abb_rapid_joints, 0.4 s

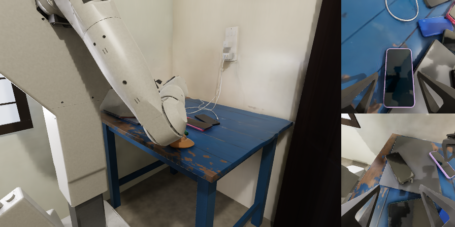R joints -13 -32 39 105 3 -16 69, 412 33 110, -17 79 -60, 96 26 7, 89. L joints 14 19 -4 -84 -35 43 80, 614 247 62, 24 -49 -84, -75 -64 17, 89. Camera -229 -824 411, 64 70 -31, 74 -68 0
T_ROB_R: MoveAbsJ [-13.3,-32.5,38.8,105.1,2.7,-15.8,68.8], vmax, fine, tool0;
T_ROB_R: g_MoveTo 89.2;
T_ROB_L: MoveAbsJ [14.3,18.9,-3.7,-84.3,-34.6,43.3,80.1], vmax, fine, tool0;
T_ROB_L: g_MoveTo 89.3;

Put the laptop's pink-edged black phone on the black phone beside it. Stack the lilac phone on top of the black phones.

T_ROB_R: MoveAbsJ [-23.4,-26.1,46.5,96.7,4.1,-10.1,79.7], vmax, fine, tool0;
T_ROB_L: MoveAbsJ [13.9,17.5,-2.6,-84.1,-36.6,42.2,80.6], vmax, fine, tool0;
